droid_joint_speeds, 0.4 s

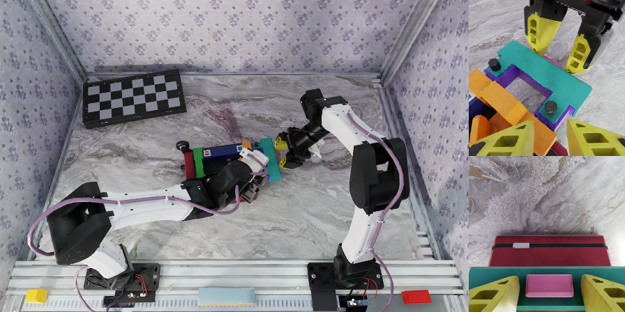R joints 11 108 81 -62 -35 92, 325 -141 99, -9 56 -83, -99 -16 0, 45. L joints -64 89 52 3 -19 -12, 249 -62 148, 65 -54 -53, -65 -76 -1, 21. Camera -170 -2 953, 50 0 -86, 0 -100 0

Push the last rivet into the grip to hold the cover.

[0.00, 0.00, 0.00, 0.00, 0.00, 0.00, 0.52, 0.00, 0.01, 0.01, -0.02, 0.00, -0.01, 0.77]
